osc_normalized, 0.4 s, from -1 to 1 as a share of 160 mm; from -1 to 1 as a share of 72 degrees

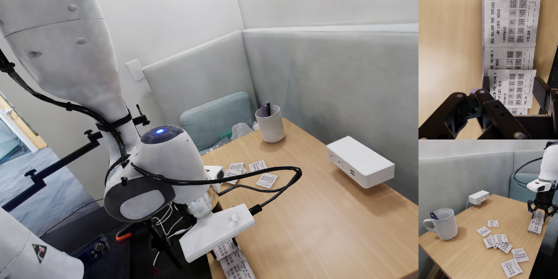R 342 -26 24, -3 1 -100, -100 0 3, 54. Camera 379 -370 503, 11 87 -49, 87 -32 -37

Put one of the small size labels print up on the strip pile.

[-0.001, 0.002, -0.001, 0.000, 0.000, 0.000, 0.13]
